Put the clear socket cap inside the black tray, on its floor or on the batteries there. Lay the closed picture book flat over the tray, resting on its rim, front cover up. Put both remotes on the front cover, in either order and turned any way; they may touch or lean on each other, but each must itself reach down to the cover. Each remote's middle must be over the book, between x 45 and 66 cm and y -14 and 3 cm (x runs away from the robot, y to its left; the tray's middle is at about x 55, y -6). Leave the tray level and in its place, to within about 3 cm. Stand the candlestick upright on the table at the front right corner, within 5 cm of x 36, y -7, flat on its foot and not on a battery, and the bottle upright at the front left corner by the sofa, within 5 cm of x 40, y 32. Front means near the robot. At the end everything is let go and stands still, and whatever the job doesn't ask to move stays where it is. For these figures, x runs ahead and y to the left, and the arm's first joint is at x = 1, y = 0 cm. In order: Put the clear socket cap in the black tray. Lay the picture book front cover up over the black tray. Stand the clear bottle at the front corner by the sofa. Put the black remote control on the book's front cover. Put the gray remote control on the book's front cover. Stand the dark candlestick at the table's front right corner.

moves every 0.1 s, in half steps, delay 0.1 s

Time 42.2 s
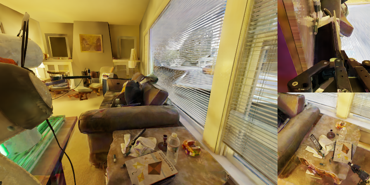C516 R501628339517502599504400501006e441517281

R500498500500500500523
R500500500500500500514
hold
hold
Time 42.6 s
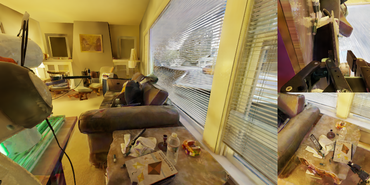C516 R501627339517502599504400501030e441517281

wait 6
R495500470
R491496441
R489466430486500502500
R490436431474498504500
R494400457461496507500
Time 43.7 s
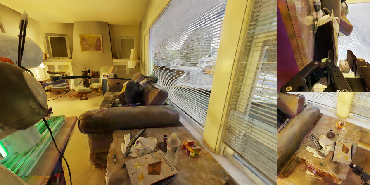C516 R500626333518503598504400503030e441513279

R497378481448496508500
R503370513441494512506
R506372534437494513506e529230570
R515384556435494514507
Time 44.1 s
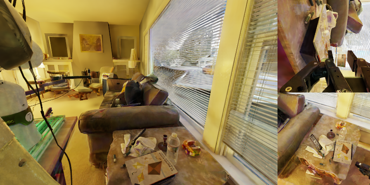C516 R504611327518523596506403522034e443488278

R525398568434496515500
R531418572438496514500
R535432568444498512500
R535446555453500510500
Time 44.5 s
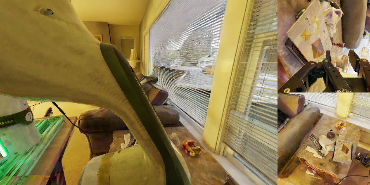C516 R510597337514550585510414549039e447459292

R541454549454502508505
R548458549456502507505
R551462546458502507500
R557462553458502507500
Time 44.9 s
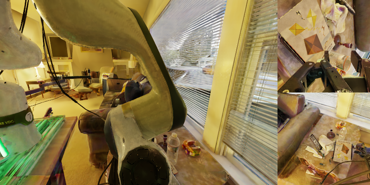C516 R517591345511568573513426566044e448447307

R560464556456502507500
R556470549457500506500
R558472551456500504505
R565476550456500504505
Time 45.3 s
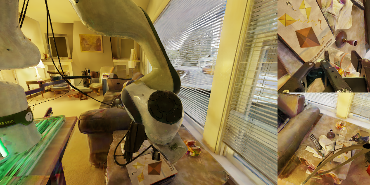C516 R524586355508580559515440579045e449441320

R568478547459502504500
R576480553457502503500
R581484556457502503500
R580488555460500500500
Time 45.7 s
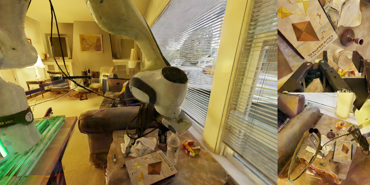C516 R531583363504591542517458589049e449438334

R584492559460500500504
R585500561460500500500
R581506559463500503500
R565512547473500502500
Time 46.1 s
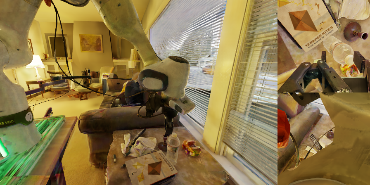C516 R540580371503597523517476596053e450440347

R560514538476500503500
R553516528479500503500
R552514526480500504500
R548512527481500503500
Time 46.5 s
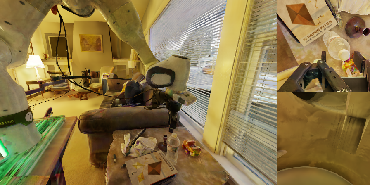C516 R545580377502599513517487598053e452444356

R543510528483500502500
R538510525486498502500
R534510524486498502500
R534510521487498501500
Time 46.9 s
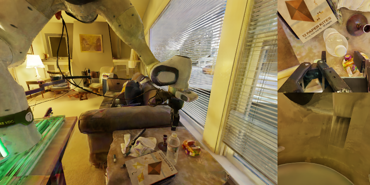C516 R549580380500600507518493598053e453447360

R534510521487498501500
R530510519487498501500
R524510516490498501500
R522510513493500501500
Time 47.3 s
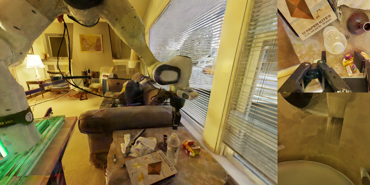C516 R551580382500600503517497598053e454450362

R518508508494500500500
R517508507494500500500
R515508508
R514508509
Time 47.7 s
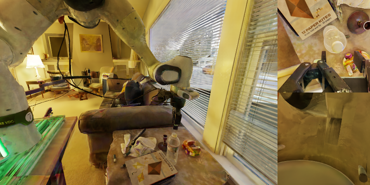C516 R552580382499600502518498598053e454451363

R511508509
R508506506
R505504503
hold
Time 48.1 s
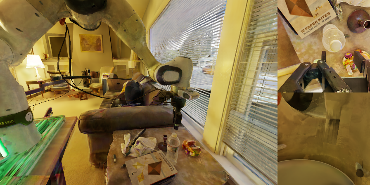C516 R553582383500600500517500598053e455452364

hold
R499496498
R499498498
R497498500
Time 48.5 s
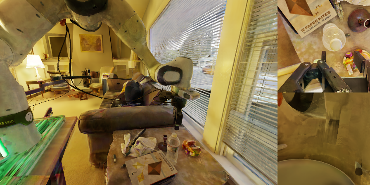C516 R554582383500600500517500598053e455453364

R497498500
R497498500
R497498500
R497498500
R497498500
R497498500
R497498500
R497498500
R497498500
R497498500
R497498500
R496522501
R496542501
R496558501
R500554503
R507552505
R515546508
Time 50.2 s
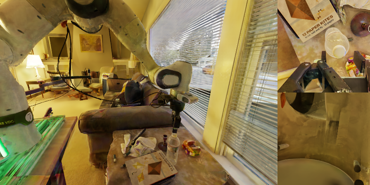C516 R551587382497600499517502598053e456455364

R519544510503500495500
R522540510503500495500
R522538510505500493500
R525536510505500493500
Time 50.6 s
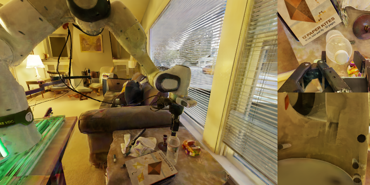C516 R550591382496600498517503599053e457457365

R523536511505500493500
R523536511505500493500
R525532510505500493500
R525526510505500493500
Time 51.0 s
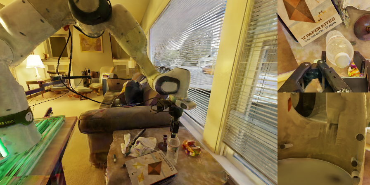C516 R550594382496600498517503599053e458459365

R525520510505500493500
R525516510505500493500
R525514510505500493500
R518514508505500493500
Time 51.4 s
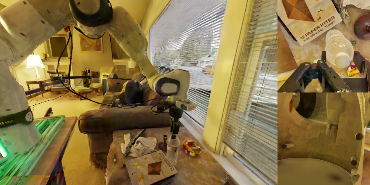C516 R551595383497600498517502599053e459460365

R512512505
R505508503
hold
hold
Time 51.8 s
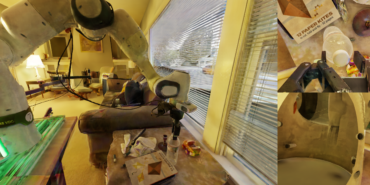C516 R553597383500600499518501598053e459462365

R498496501501498502491
R497496500501498502491
R497496500500500503493
R496498498
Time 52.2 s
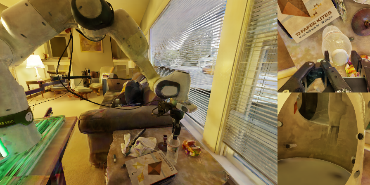C516 R554597384500600500517500599044e460463365

R494498500
R494498500
R494498500
R494498500
R494498500
hold
R499498498500500500460
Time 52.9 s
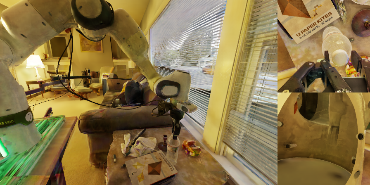C516 R553597384499600500517500599044e460463365

R500498500500500500460
R500498500500500500460
R500498500500500500469
R500498500500500500471
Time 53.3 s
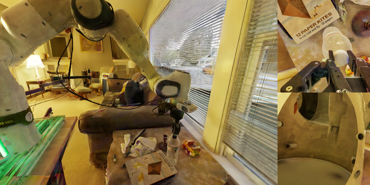C516 R553597384499600500517500599029e460463365

R500498500500500500471
R500498500500500500471
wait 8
R500452500
R501406502
R503364500
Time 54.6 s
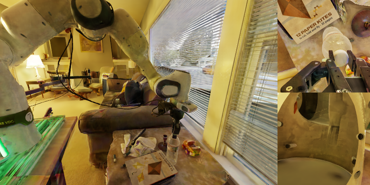C516 R553596384499600500517500599029e459461365

R499338498
R471342509497494497490
R441360520496490498490
R411412532494484500490
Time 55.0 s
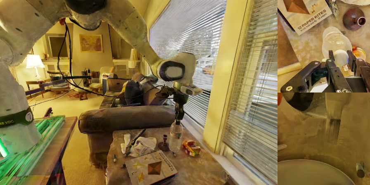C516 R556574386499600502517498599029e454451363

R395454538494480500490
R391484537494478500490
R419498520495482497490
R429502519495482494490
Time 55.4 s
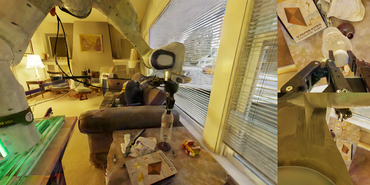C516 R543566394497600501509499600029e446440364

R433500524498480491490
R425498533498476491490
R441496527501482492490
R438494530501480492490
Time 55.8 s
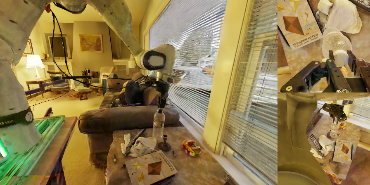C516 R532567399496600500500500600029e441436366

R434494531499480490490
R425494536499476490490
R441494527499482490490
R438494530501482492490
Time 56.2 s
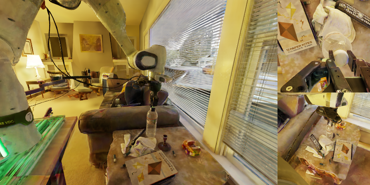C516 R522567405496600500492500600029e437433366

R437494531501480492490
R429494538501478492490
R446494529499482490490
R443494532499480490490
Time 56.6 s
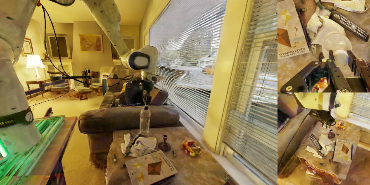C516 R513568411495600500484500599029e433430367

R440494534502480490490
R429494541502478490490
R445494532502484490490
R443492532502482490490
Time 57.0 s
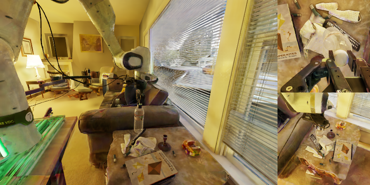C516 R503568417496600499475500597029e429428368

R441492536502482490490
R431494542502480490490
R447494533502484490490
R444494536502484490490
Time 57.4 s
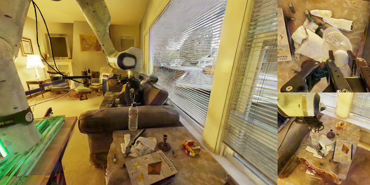C516 R493568423496600499466499594029e425426369

R442494537502484490490
R432494544502482490490
R448494535502488490490
R444494536503488492490
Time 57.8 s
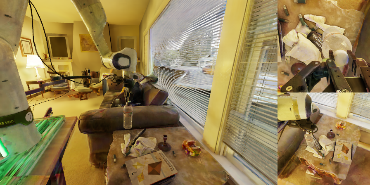C516 R484569429496600498458500591029e422425370

R441494539503486492490
R433496545503482492490
R449496536504486489490
R449512536505488490490
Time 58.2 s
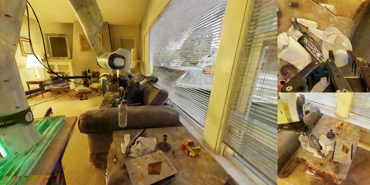C516 R474569435496600498450500587029e420424371

R451528535505486490490
R446540539503484492490
R458564534503490492490
R471586531503496492490
